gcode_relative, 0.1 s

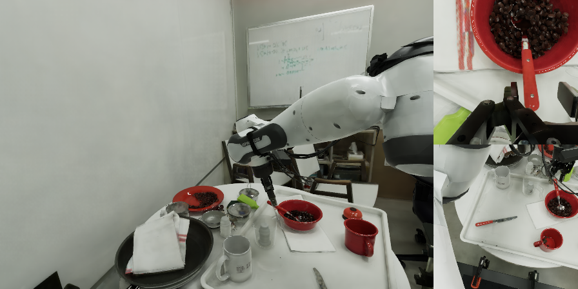R 644 -149 110, -26 -12 -96, -48 88 2, 46. Camera 392 564 534, 56 -79 -25, -83 -56 -7

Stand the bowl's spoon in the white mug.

G91 G1 X-0.7 Y-0.2 Z-2.6 A0.0 B0.0 C0.0 S46.3
